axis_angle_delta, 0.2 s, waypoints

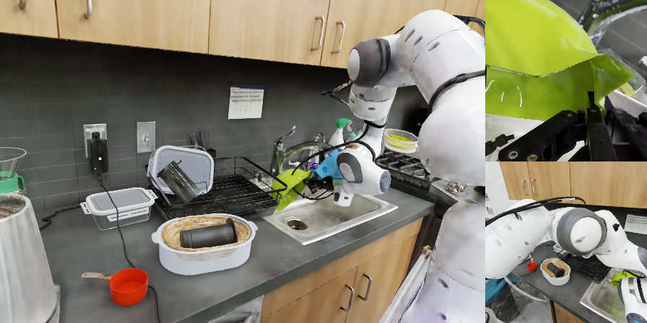R 554 -541 187, 90 -26 -34, -9 -89 44, 8. Camera 29 532 615, 60 -74 -30, -76 -65 8

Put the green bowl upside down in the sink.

position: 0.4 -1.2 -3.5; rotation: -0.22 -0.55 -0.80 1.9; gripper: 0.0
